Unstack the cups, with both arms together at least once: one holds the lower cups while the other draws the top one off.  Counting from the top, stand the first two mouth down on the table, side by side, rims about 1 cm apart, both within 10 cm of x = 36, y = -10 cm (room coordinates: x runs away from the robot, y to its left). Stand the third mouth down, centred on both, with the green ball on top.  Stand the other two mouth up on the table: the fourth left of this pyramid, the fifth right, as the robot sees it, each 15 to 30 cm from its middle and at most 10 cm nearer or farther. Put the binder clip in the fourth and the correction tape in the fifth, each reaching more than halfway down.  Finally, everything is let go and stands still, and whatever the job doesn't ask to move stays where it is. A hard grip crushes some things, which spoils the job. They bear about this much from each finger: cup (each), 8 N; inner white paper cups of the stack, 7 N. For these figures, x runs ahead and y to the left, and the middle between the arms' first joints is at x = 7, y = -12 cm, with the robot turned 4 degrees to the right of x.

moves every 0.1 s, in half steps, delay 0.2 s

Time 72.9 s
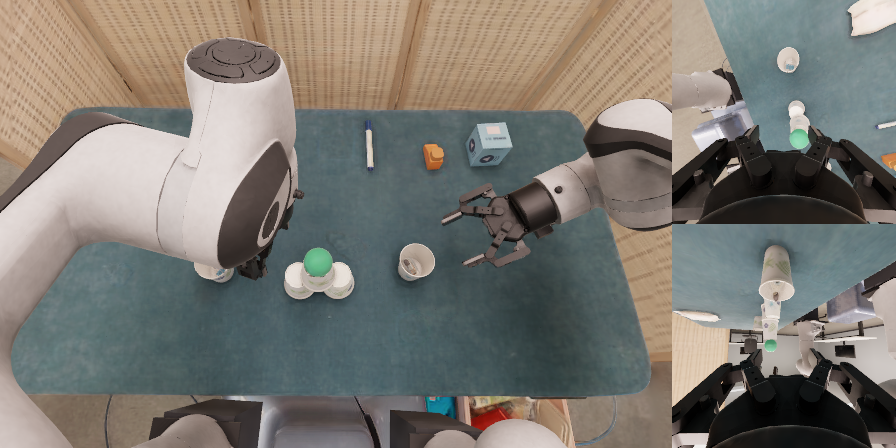C568 R556657303413538467536500407072e602558232 L480639294495599485532515594076e449546192

done
